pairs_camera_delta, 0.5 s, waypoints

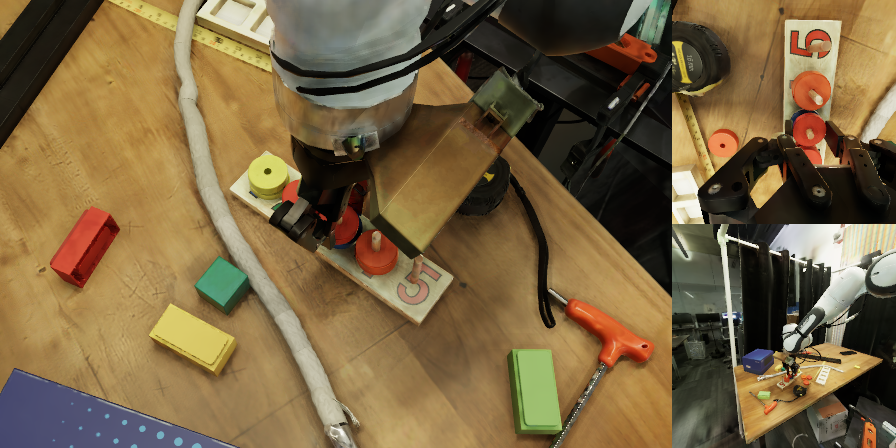R 3 -4 573, 0 46 89, -61 71 -36, 35. Camera 546, 0 -45 -89

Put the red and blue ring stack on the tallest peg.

position x=+9 y=-20 z=-50 grip=-11
